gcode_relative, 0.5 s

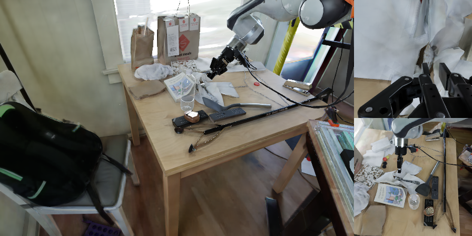R 525 538 67, -41 51 -76, -57 51 65, 20. Camera -466 484 571, 75 18 -63, 25 -97 2

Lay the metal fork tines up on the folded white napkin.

G91 G1 X-14.7 Y21.0 Z-29.8 A0.0 B0.0 C0.0 S21.1
